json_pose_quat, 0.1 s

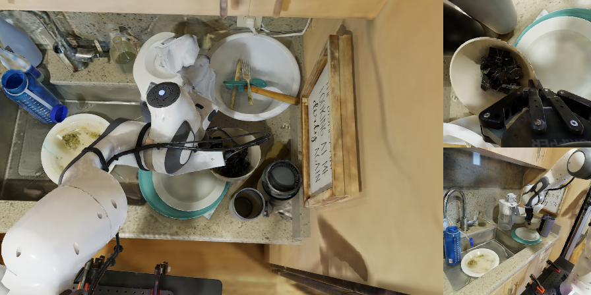R 520 -236 269, -12 -23 -97, -22 96 -20, 6. Camera 269 -287 1276, 27 1 -96, 6 -100 1
{"arm": {"position": [0.520, -0.236, 0.269], "rotation": [0.071, 0.103, -0.986, 0.107], "gripper": 0.006}}

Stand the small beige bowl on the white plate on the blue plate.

{"arm": {"position": [0.510, -0.230, 0.286], "rotation": [0.053, 0.096, -0.987, 0.118], "gripper": 0.000}}
